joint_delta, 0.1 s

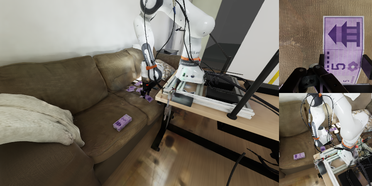R joints 24 56 7 -148 16 204 21, 268 145 243, -2 -2 -100, 14 99 -2, 62. Camera -76 812 779, 44 -70 -56, -85 -53 0

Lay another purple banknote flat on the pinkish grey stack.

R646462455557428395367460
